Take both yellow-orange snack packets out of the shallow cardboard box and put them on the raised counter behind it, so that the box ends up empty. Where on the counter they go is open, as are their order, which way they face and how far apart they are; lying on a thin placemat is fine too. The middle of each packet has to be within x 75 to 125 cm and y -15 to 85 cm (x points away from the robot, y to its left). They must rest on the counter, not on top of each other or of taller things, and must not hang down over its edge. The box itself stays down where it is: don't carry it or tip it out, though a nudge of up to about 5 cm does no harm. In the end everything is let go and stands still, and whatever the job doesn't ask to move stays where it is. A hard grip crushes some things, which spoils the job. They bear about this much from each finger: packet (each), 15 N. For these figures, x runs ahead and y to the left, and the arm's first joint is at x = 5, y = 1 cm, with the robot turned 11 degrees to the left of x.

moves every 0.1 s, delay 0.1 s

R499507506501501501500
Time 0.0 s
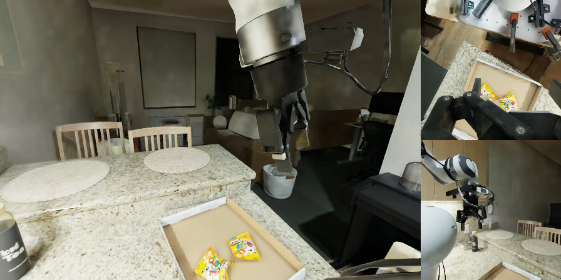C517 R537533323532595495438517424090e606439255

R499514511501502501500
R498531524503505503500
R498544535504509505500
R498558546506513507500
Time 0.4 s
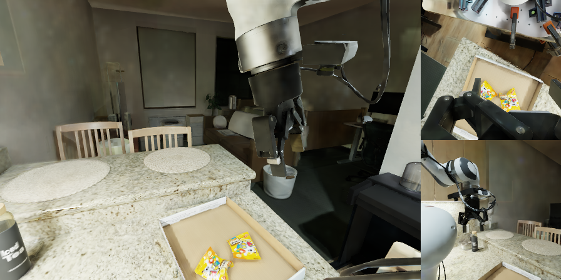C517 R535538327529596496436517425090e604438256

R498567553506516508500
R498572554507518509500
R498575554508519510500
R497577552508520510500
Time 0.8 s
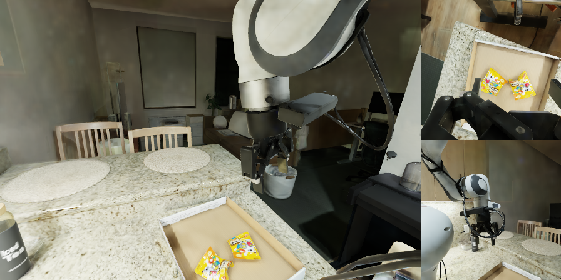C517 R534557342519598500424515437090e594434266

R496578550509520511500
R495581548508520511500
R495583545508520511500
R494586542506519511500
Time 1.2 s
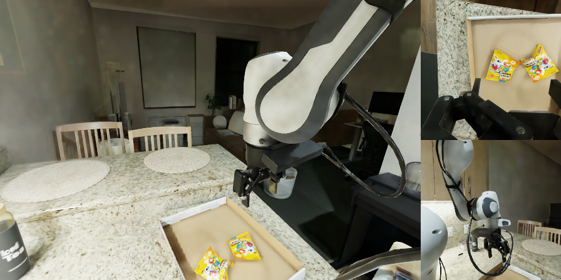C517 R533579357507599509412511454090e580433286

R492588539505518511500
R491584535503516510500
R491582533503514508500e416565577
R492574528502509504500e414565553
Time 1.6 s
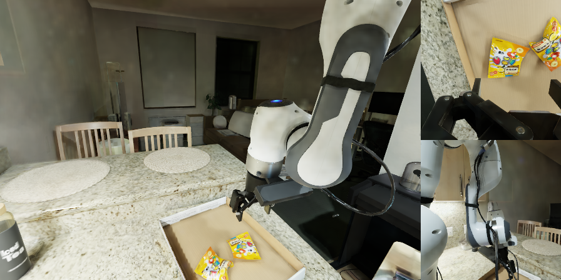C517 R532600366497599515404501471090e568441314

R492565524502504500500
R493549520
R495534516
R497519513
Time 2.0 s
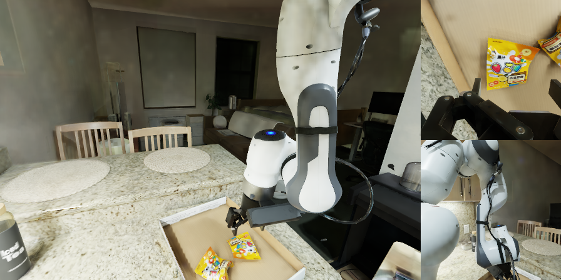C517 R531618371496599515403500476090e549456326

R498508511
R499502509
R499500507
R499499505
